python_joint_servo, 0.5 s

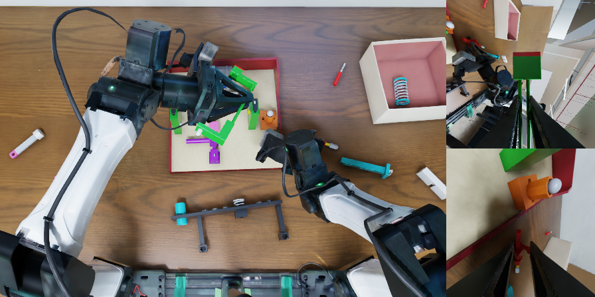R joints 26 88 27 16 22 -57, 339 -157 52, 75 -5 -66, 63 -24 74, 26. L joints -19 89 81 -35 64 -60, 310 -13 320, 2 -95 -31, 19 -30 94, 16. Camera 24 27 900, 32 0 -95, 0 -100 0
right.servo_j([0.460, 1.528, 0.472, 0.271, 0.377, -0.996])
right.gripper.move(0.026)
left.servo_j([-0.334, 1.556, 1.413, -0.615, 1.123, -1.047])
left.gripper.move(0.016)

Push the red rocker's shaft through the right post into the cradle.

right.servo_j([0.452, 1.664, 0.507, 0.359, 0.405, -0.956])
left.gripper.move(0.000)
